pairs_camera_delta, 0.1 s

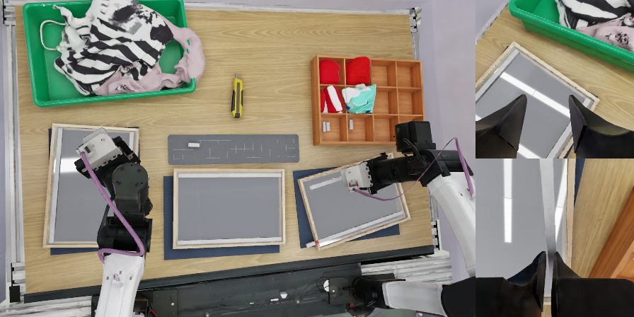R 329 38 882, -49 14 86, -26 -97 1, 9. L -292 -25 713, -58 -73 37, 81 -55 19, 47. Camera 864, 18 -7 -98

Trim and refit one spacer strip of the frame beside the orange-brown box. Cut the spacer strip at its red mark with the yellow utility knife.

R: position x=-3 y=+2 z=+8 rotation rx=-0.5 ry=+0.0 rz=+0.0 grip=-9 | L: rotation rx=+0.0 ry=-0.1 rz=+0.0 grip=+1
